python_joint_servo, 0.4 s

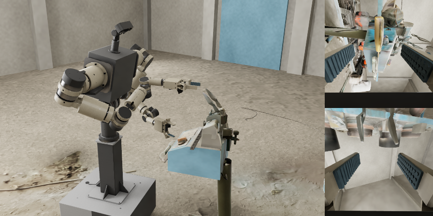R joints 162 -116 21 70 -37 -85 71, 562 -79 1142, 100 1 0, -1 100 0, 63. L joints -68 -102 112 -91 -142 27 75, 364 129 760, 87 -49 2, 0 5 100, 74. Camera 983 -1730 1634, -33 88 -34, 94 35 0
right.servo_j([2.826, -2.032, 0.358, 1.223, -0.642, -1.489, 1.231])
right.gripper.move(0.063)
left.servo_j([-1.185, -1.775, 1.952, -1.596, -2.476, 0.480, 1.301])
left.gripper.move(0.074)

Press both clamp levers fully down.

right.servo_j([2.849, -2.030, 0.369, 1.171, -0.625, -1.448, 1.254])
left.gripper.move(0.076)
